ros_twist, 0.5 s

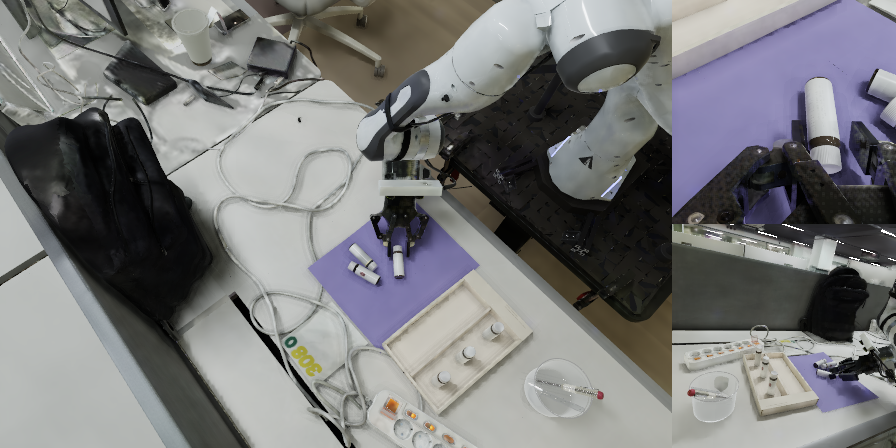R 455 -153 26, 52 62 -58, 76 -65 0, 40. Camera 847 67 1041, -29 -33 -90, -76 65 1

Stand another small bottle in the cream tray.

twist: {linear: {x: -0.002, y: 0.000, z: 0.063}, angular: {x: 0.01, y: 0.00, z: 0.00}}
gripper: {position: 0.000}
